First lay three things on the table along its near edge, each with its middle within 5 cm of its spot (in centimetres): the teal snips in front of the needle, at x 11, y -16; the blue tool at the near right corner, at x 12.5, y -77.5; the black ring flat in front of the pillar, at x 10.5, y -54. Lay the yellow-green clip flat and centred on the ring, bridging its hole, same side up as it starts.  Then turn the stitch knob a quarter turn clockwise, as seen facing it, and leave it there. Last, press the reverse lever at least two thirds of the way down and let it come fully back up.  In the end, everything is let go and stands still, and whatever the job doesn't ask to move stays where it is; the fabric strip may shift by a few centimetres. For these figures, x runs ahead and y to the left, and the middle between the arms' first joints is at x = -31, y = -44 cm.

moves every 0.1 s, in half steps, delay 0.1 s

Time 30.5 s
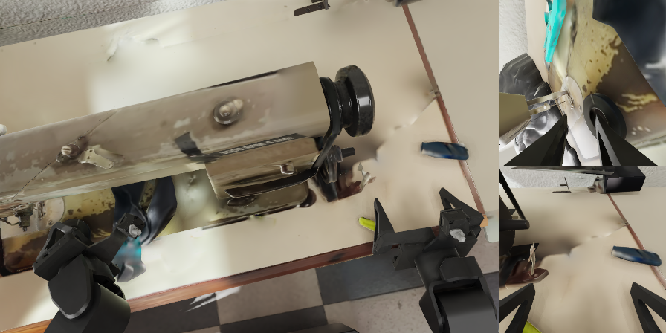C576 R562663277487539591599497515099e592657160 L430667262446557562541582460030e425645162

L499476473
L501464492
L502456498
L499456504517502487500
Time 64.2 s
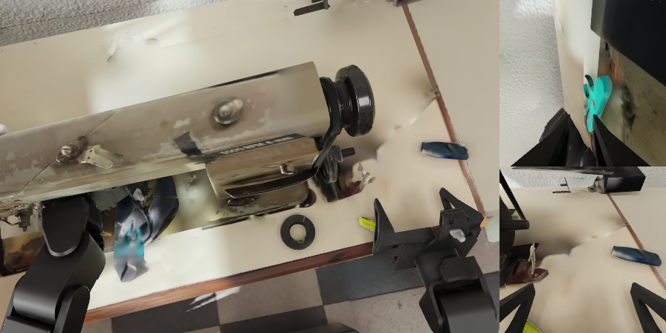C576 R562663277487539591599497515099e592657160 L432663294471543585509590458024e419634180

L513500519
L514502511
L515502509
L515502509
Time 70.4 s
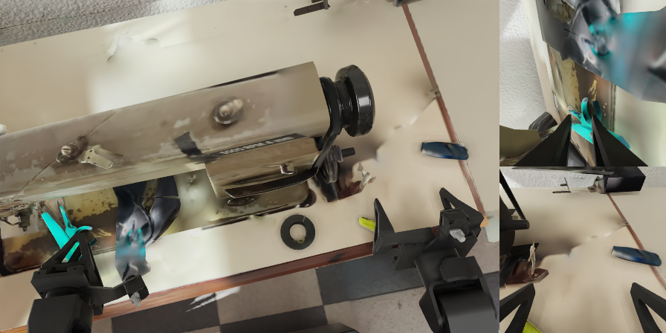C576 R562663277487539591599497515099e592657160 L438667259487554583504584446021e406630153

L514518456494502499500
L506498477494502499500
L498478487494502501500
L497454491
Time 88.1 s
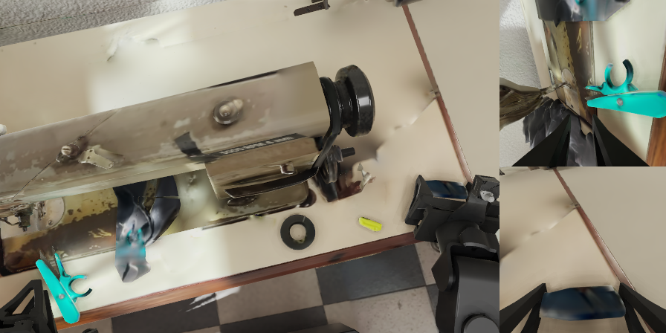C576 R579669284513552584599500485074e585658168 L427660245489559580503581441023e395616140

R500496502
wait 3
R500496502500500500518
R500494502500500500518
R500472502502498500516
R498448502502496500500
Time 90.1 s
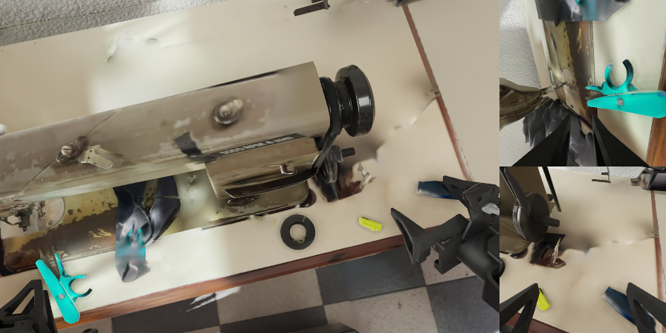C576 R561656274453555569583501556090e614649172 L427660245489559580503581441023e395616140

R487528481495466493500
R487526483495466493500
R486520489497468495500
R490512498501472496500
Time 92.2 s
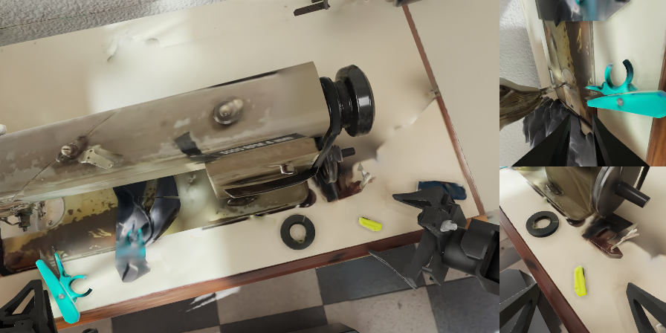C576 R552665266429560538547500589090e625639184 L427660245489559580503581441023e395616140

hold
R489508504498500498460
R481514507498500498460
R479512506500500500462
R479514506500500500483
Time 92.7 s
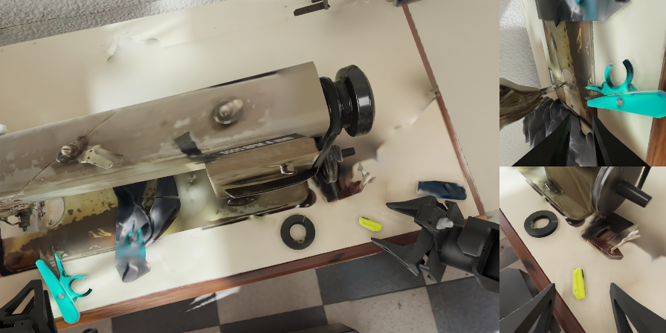C576 R551666267430561537546499589041e624640185 L427660245489559580503581441023e395616140

R477516504
R477514506
R479510504
R487512502
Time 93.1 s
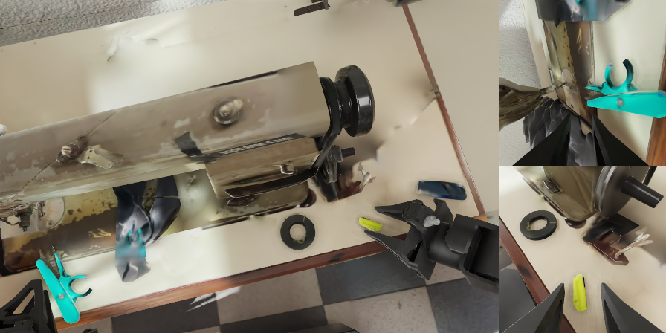C576 R548668268430561537546500589037e622641186 L427660245489559580503581441023e395616140

R494514499
R496516497
R497514495
R495514495
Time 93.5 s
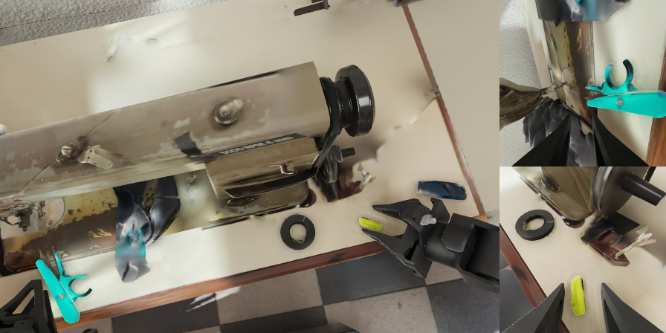C576 R548669269430560537546499589037e622641186 L427660245489559580503581441023e395616140

R495514493
R495512493
R493510493
R493510493
R493510493
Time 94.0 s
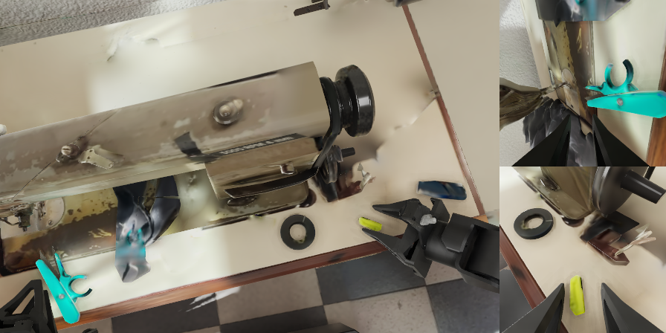C576 R548670269430561538547499589037e622641186 L427660245489559580503581441023e395616140

R495508495
R499508496
R499506496
R501506496
R499506496
R499506496
R499506496
R499506496498500500463
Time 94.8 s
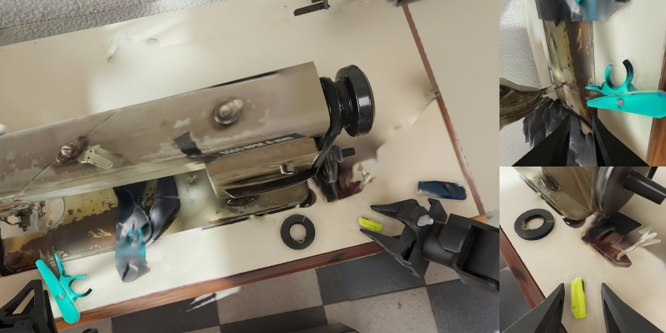C576 R547670269430560538546499589037e621641186 L427660245489559580503581441023e395616140

R501506496498500500463
R502504498498502500477
R504504499498500500489
R504504499498500500489
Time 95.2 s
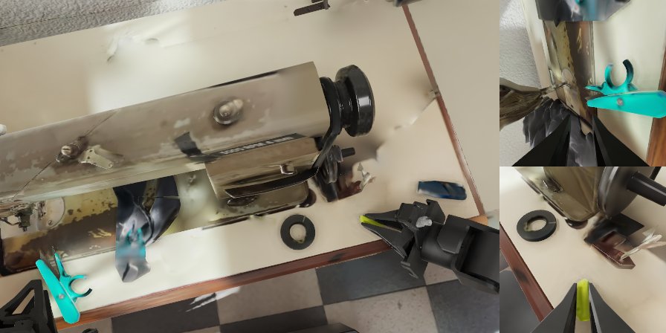C576 R547670268429560537546499589012e621642186 L427660245489559580503581441023e395616140

R504504499498500498489
R504504499
R504504499
R504504499
R504504499
R504504499
R504504499
R504504499
R504504499
R502484498
R500462498
R476442498
R447420499508498503490
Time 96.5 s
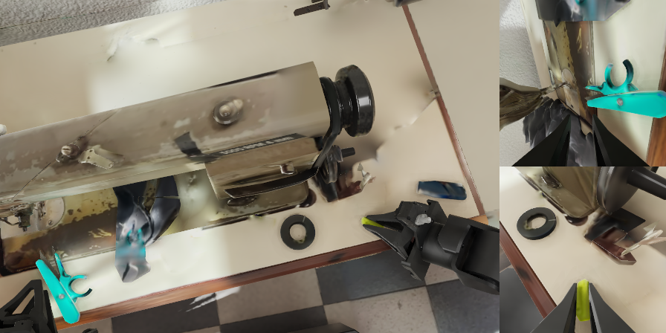C576 R547669267433565535548502588012e619642186 L427660245489559580503581441023e395616140

R421424498511496506490
R403438499511494508490
R412452502511494508490
R428460505511496506490
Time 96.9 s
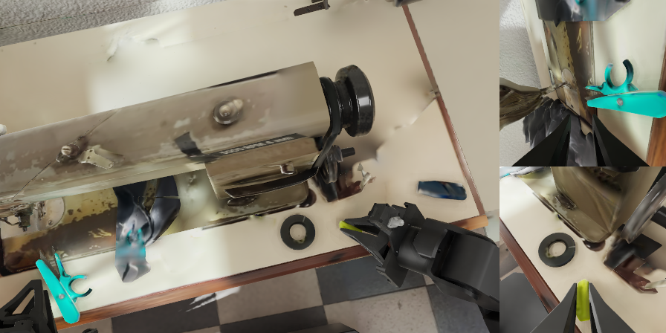C576 R533664265431563535547503588012e613646188 L427660245489559580503581441023e395616140

R440466507509498504490
R442466506509496504490
R450466507509496504490
R466466510509498504490
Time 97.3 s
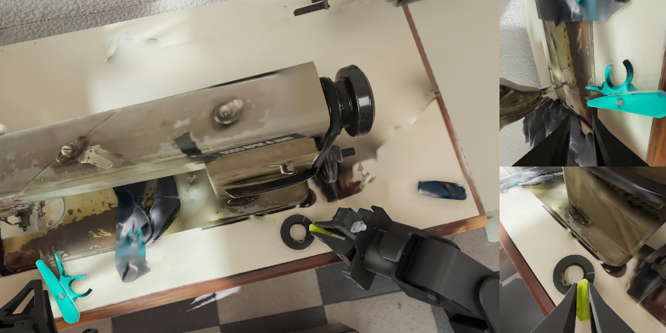C576 R524664264431563535547503588012e607649189 L427660245489559580503581441023e395616140

R478474510509498504490
R482478511508498503490
R484484509508498503490
R482486511508498503490
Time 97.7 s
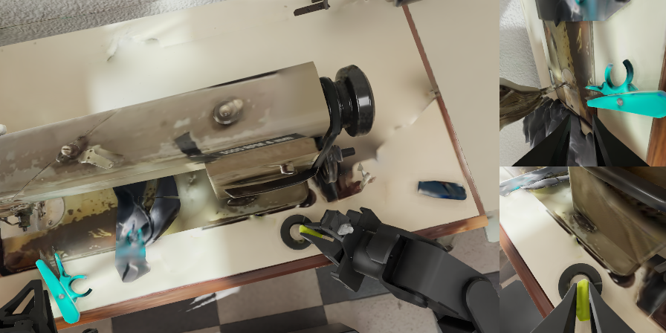C576 R521665264431562536547501588012e604650189 L427660245489559580503581441023e395616140

R486492510
R486494510
R488492510
R490488508
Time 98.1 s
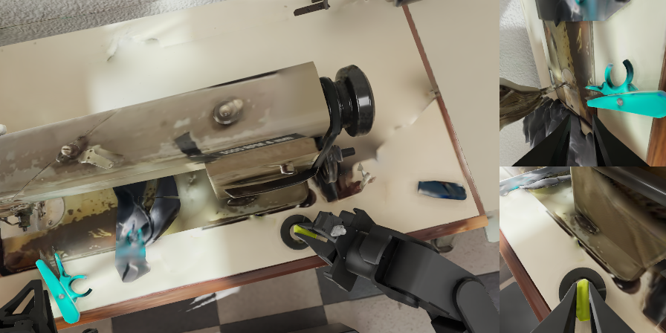C576 R520667264431562536547501588012e603650189 L427660245489559580503581441023e395616140

R494484509
R496482509
R494482509
R494482509
R496482509
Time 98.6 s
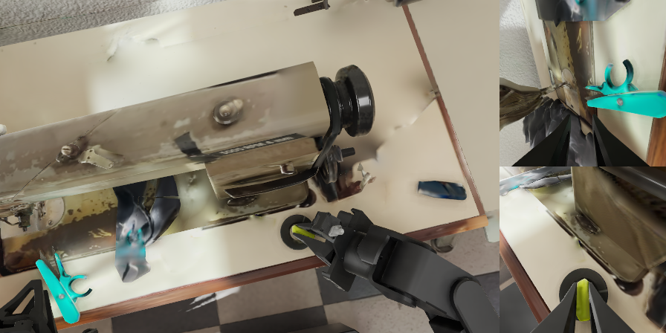C576 R520667264430562536547501588012e603650189 L427660245489559580503581441023e395616140

R497484508
R497488506
R500494502
R498496502
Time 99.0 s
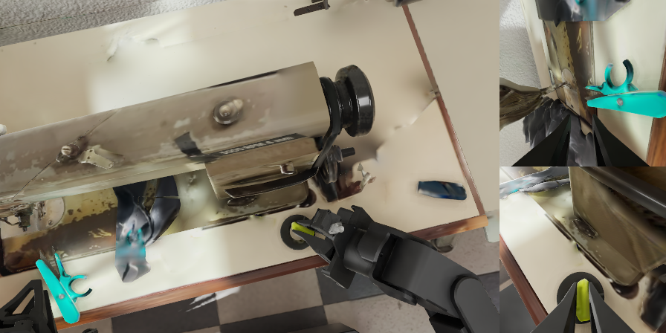C576 R519665265430561537547500588012e603650190 L427660245489559580503581441023e395616140

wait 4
R496504497
R494508497
R495512495
R499514496
R501516496
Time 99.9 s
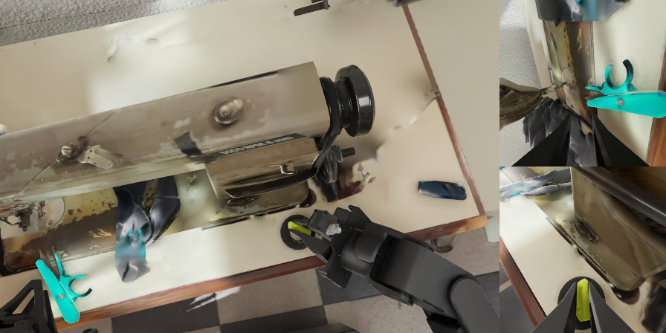C576 R518665266429560538546499589012e602650190 L427660245489559580503581441023e395616140

R503518496
R503520494
R503520494
R503518494
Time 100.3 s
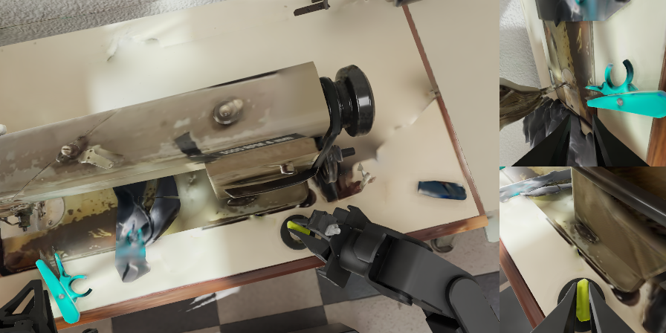C576 R518665266429560538546499589012e602650190 L427660245489559580503581441023e395616140

R503518494
R505518495
R505518495
R503514496
R503510496
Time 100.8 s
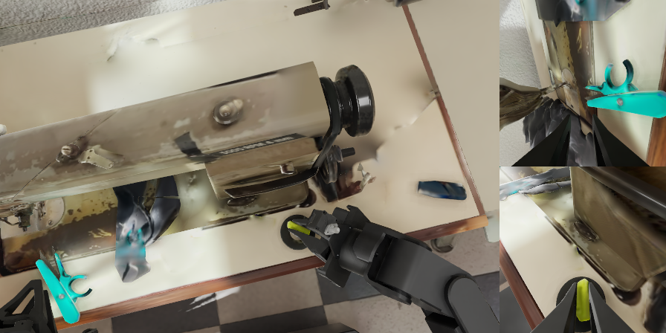C576 R518666266430560537546499589012e602650190 L427660245489559580503581441023e395616140

R501506496
R501504496
R501504496
R501504496
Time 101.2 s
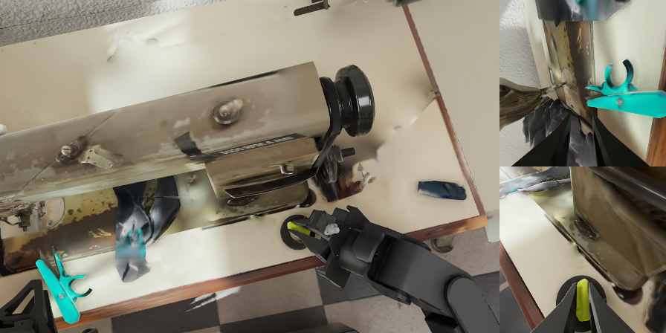C576 R518667265430561537547500589012e602650190 L427660245489559580503581441023e395616140

hold
hold
hold
hold
R500498500500500500527
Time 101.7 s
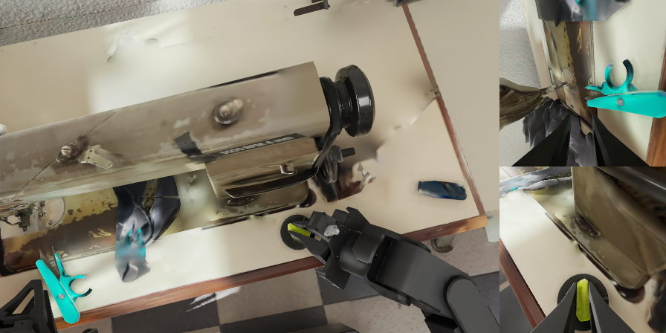C576 R518667265430561537547500589012e602650190 L427660245489559580503581441023e395616140

R500494500500500500527
R500472502502500500522
R500448502504502503500
R495420505521506508500
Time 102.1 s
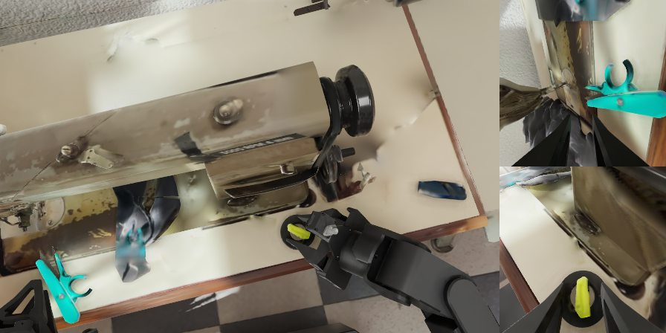C576 R519666264431563536547500588037e602651189 L427660245489559580503581441023e395616140

R494406509535510510500
R497422504537512509500
R498440500538514505500
R498452500534516502500
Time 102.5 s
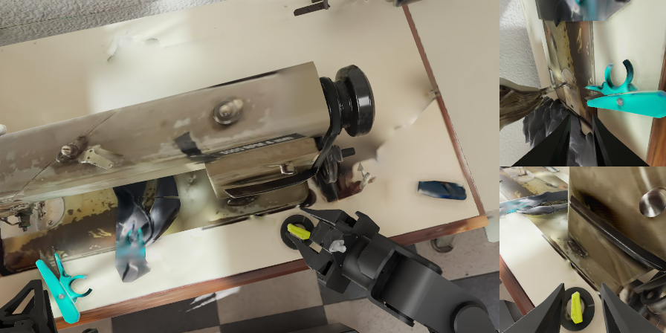C576 R518654267434550556555480581037e600652185 L427660245489559580503581441023e395616140

R496454497534514502500
R492456497535514500500
R493464493533514498500
R488466490531514498500
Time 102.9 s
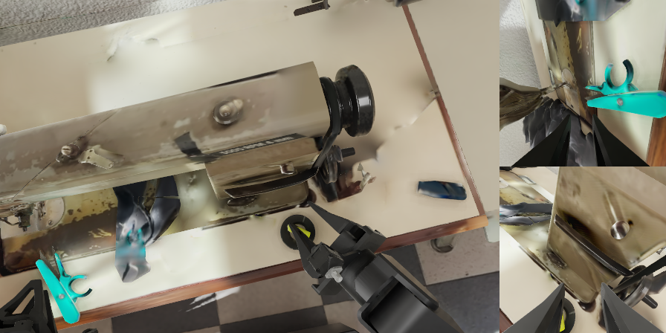C576 R519648268443535575563460566037e597655178 L427660245489559580503581441023e395616140

R491468492531514496500
R489468494530514493500
R491470494528516491500
R489470496528518493500
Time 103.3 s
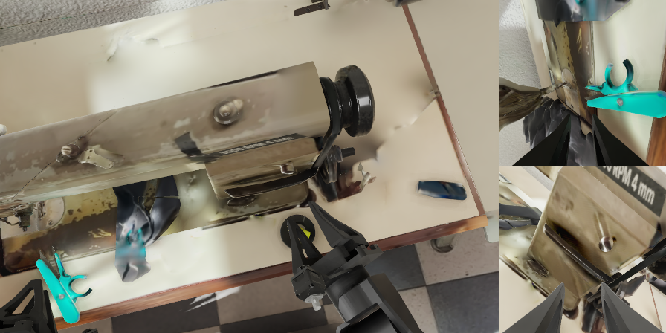C576 R518644268457520588566441546037e592657174 L427660245489559580503581441023e395616140

R491474496526518491500
R490480500523518488500
R491488506521518486500
R490498510514512490500
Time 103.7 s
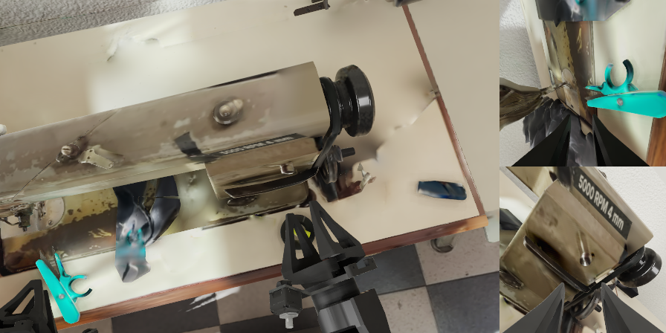C576 R518637269471504596565428523037e586658172 L427660245489559580503581441023e395616140

R489504514505506495500
R496500520505506495500
R494490521507506497500
R492486523507506497500
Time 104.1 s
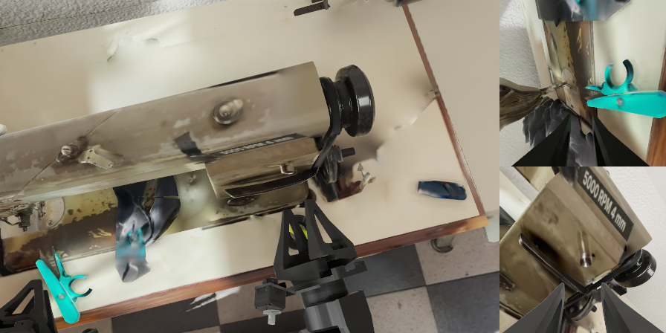C576 R517639270476503597563425518037e583659172 L427660245489559580503581441023e395616140

R492484523507504497500
R495488517e499498526
R500488512
R500490510
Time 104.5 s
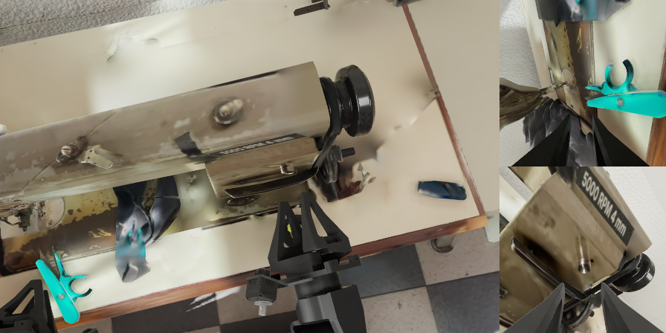C576 R515638272477501597563424515037e581659174 L427660245489559580503581441023e395616140

R502490511
R502490511
R502490511
R503492509
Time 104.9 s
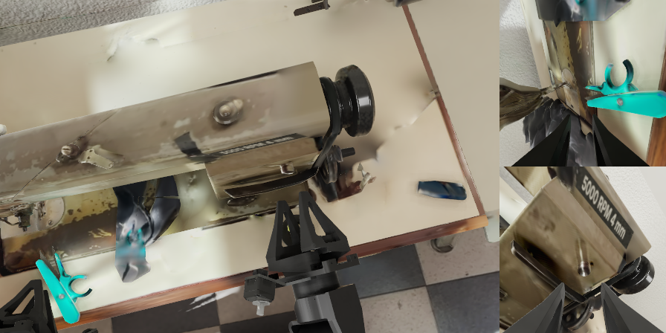C576 R515637272478500597563424515037e581658174 L427660245489559580503581441023e395616140

R503498505
hold
hold
hold
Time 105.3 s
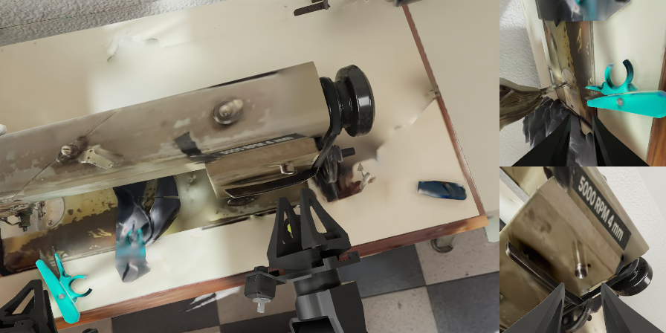C576 R515637273478500597563424514037e581658176 L427660245489559580503581441023e395616140

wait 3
R497500514
R493502525
R496500522
R495502517
R497502518
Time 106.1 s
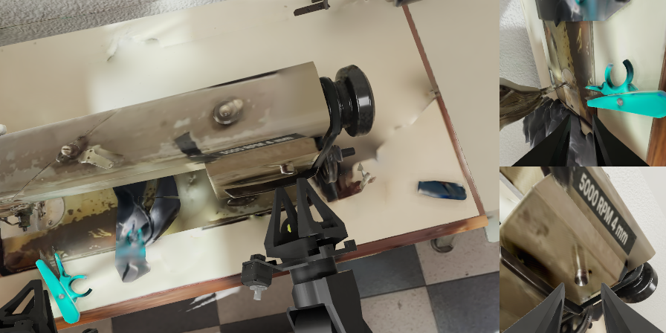C576 R514637276477500597562423515037e581658179 L427660245489559580503581441023e395616140

R498500522
R501498518
R497500514e501496518
R497500514e500496520
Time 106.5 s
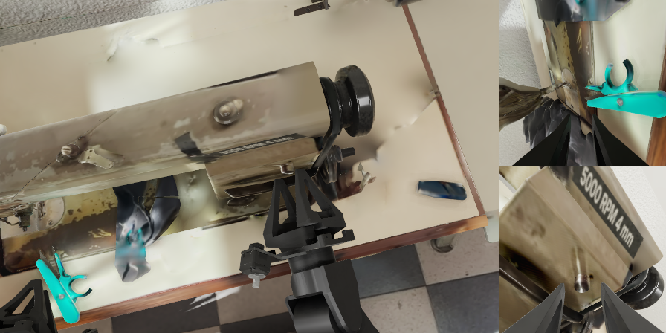C576 R515637280478500598563424514037e580657182 L427660245489559580503581441023e395616140

R491496515
R494502511
R497504506
hold
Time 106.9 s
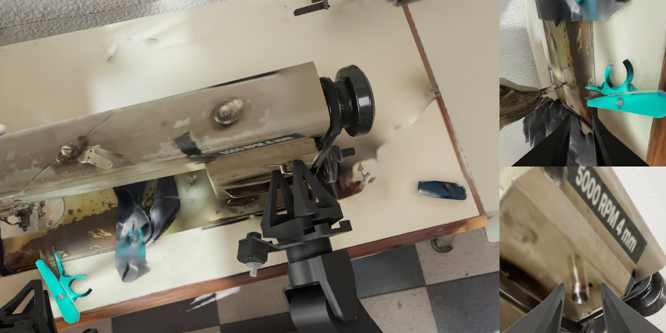C576 R514637282478500598563423514037e580657184 L427660245489559580503581441023e395616140

hold
hold
R498498500500500500463
R498498500500500500463
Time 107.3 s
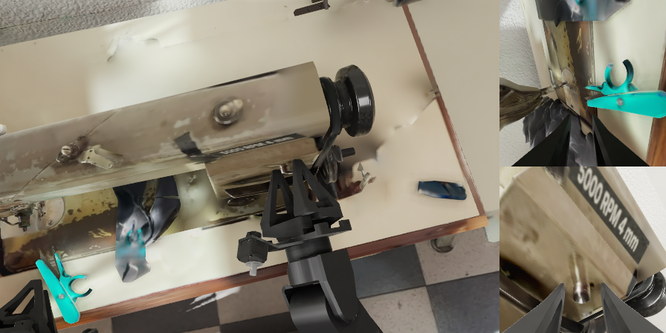C576 R514637282478500598563423514023e580657185 L427660245489559580503581441023e395616140

R498498500500500500478
R498498500500500500484
R498498500502500500484
R498496500502500500484
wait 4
R500500500491500539490
R500500500482500578490
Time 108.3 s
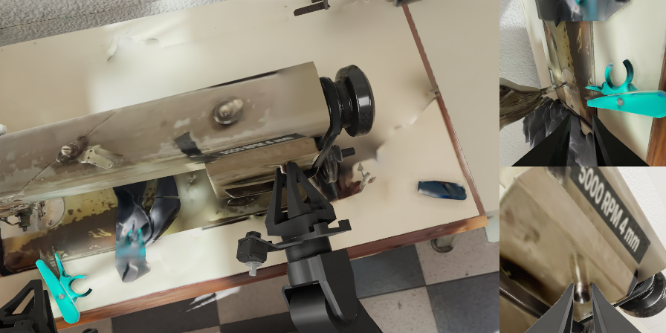C576 R513638282477500597570431517017e577657182 L427660245489559580503581441023e395616140

R502500500477504595490
R502498500476504599490
R504498501477504595490e458502476
R504498501477502593490e472500487
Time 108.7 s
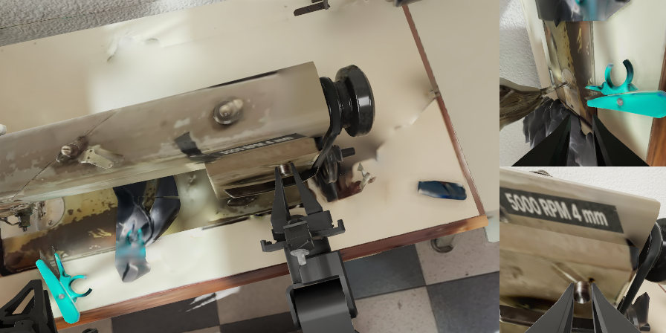C576 R513638282478500597597501522017e567659175 L427660245489559580503581441023e395616140

R502494500481500582490
R508496501482502576490
R510496502485504562490e480500488
R510496502487504547490e502500502
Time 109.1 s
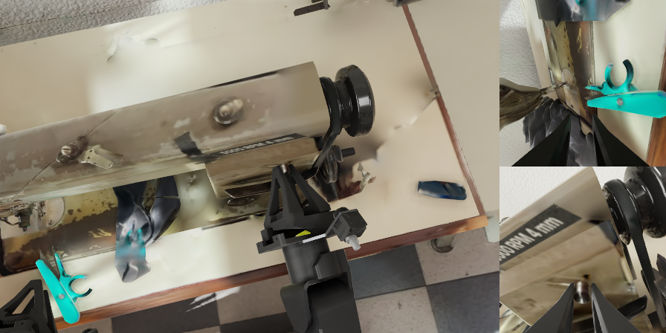C576 R512638282477501597581556519017e561659172 L427660245489559580503581441023e395616140

R506494501496502520490
R506494501
R506496501
R506496501
